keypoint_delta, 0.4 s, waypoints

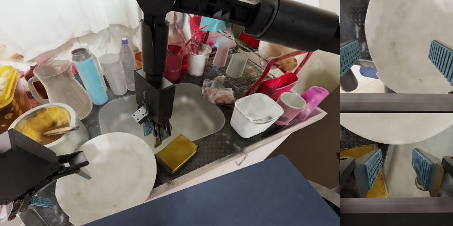R -39 403 267, -6 100 -5, -64 0 77, 41. L -220 406 121, 13 99 11, 76 -17 63, 84. Base. Head -19 47. Camera 573, 2 74 67, 100 -3 0

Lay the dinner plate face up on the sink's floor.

R493507509508500498497501500 L506508494493501508504501496 B500500500 E500500
